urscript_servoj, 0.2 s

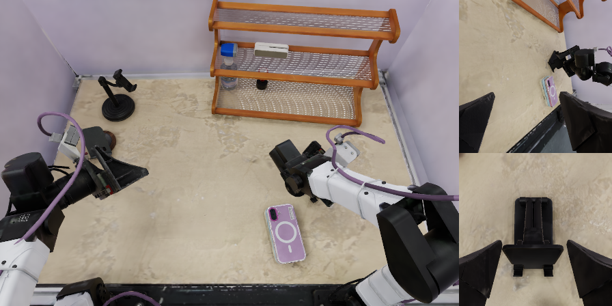R joints 28 97 53 -36 55 78, 317 -267 65, 46 -68 -57, -82 -57 1, 92. L joints 12 53 37 -15 50 -30, 267 213 211, 68 -65 -35, -17 -60 78, 92. Camera -2 -17 802, 48 2 -88, 0 -100 -2
servoj([0.4970, 1.6996, 0.9268, -0.6349, 0.9658, 1.3649]) # right
rq_move(1) # right
servoj([0.2083, 0.9298, 0.6400, -0.2699, 0.8787, -0.5273]) # left
rq_move(0) # left

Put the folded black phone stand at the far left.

rq_move(112) # right
rq_move(1) # left
